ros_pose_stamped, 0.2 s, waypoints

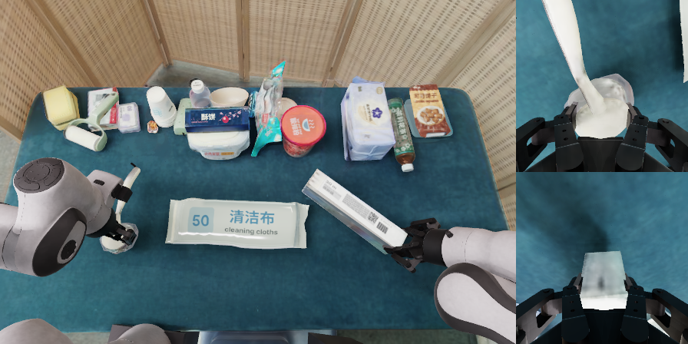R 327 -309 77, 20 40 -90, -85 52 4, 40. L 258 362 66, -12 0 -99, -23 -97 2, 51. Camera 166 16 849, 36 3 -93, 12 -99 1
right_pose: {position: {x: 0.3273, y: -0.3086, z: 0.0775}, orientation: {x: -0.473, y: 0.851, z: 0.128, w: 0.190}}
right_gripper: {position: 0.0403}
left_pose: {position: {x: 0.2584, y: 0.3625, z: 0.0661}, orientation: {x: 0.992, y: -0.116, z: -0.058, w: 0.005}}
left_gripper: {position: 0.0510}

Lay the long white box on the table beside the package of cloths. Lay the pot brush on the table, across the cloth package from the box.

right_pose: {position: {x: 0.3344, y: -0.3244, z: 0.0648}, orientation: {x: -0.478, y: 0.853, z: 0.100, w: 0.182}}
right_gripper: {position: 0.0004}
left_pose: {position: {x: 0.2526, y: 0.3724, z: 0.0479}, orientation: {x: 0.990, y: -0.117, z: -0.075, w: -0.008}}
left_gripper: {position: 0.0113}
